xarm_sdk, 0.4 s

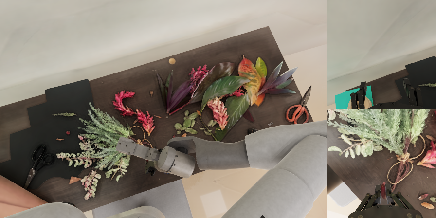R 208 -116 81, 19 28 -94, 82 -57 -1, 11. L 475 338 249, 81 -19 -56, -25 -97 -3, 72. Camera 115 -140 1018, 26 -8 -96, -28 -96 0
right.set_servo_cartesian([208.2, -116.2, 81.2, -179.7, -19.5, 55.3])
right.set_gripper_position(124)
left.set_servo_cartesian([475.2, 337.7, 249.4, -176.9, -56.0, -16.8])
left.set_gripper_position(850)

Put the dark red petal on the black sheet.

right.set_servo_cartesian([262.2, -43.9, 165.2, -180.1, -23.2, 60.6])
right.set_gripper_position(69)
